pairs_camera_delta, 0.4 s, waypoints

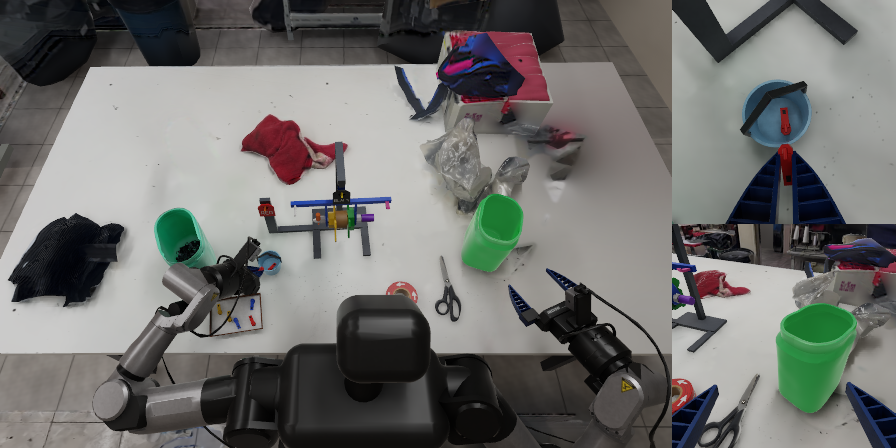R 466 140 972, -35 -62 70, 93 -34 16, 102. L -226 140 1183, 38 -3 93, 80 51 -31, 9. Camera 1157, -1 -51 -86

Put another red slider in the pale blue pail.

L: position x=+11 y=-11 z=+9 rotation rx=+0.1 ry=+0.1 rz=+0.1 grip=-9
